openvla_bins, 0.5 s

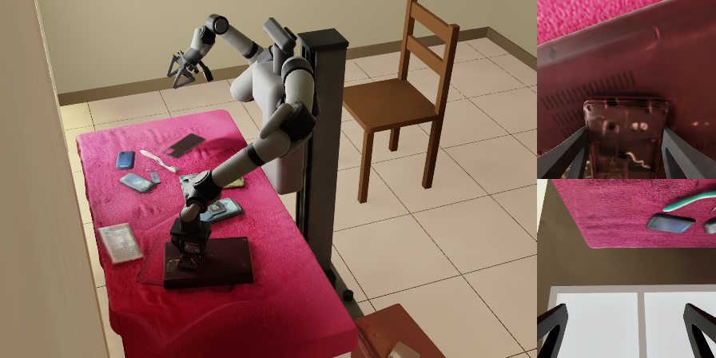R -335 -348 2359, -67 71 22, 33 55 -77, 89. L -215 205 1908, 0 81 59, 98 12 -15, 54. Base. Camera 1330, 0 -81 -59

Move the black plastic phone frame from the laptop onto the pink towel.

128 128 128 128 128 128 252 129 119 119 126 129 127 37 128 128 128
